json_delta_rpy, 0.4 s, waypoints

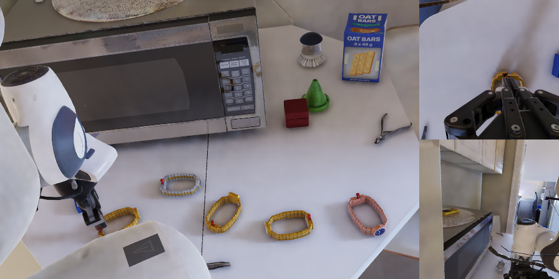R 372 220 34, 0 0 -100, 84 54 0, 5. Camera -101 -184 691, 71 23 -66, 17 -97 -15

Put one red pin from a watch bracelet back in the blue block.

{"arm": {"position": {"x": -4.6, "y": -1.0, "z": 15.4}, "rotation": {"roll": -0.3, "pitch": 0.3, "yaw": 0.0}, "grip": 0.00}}
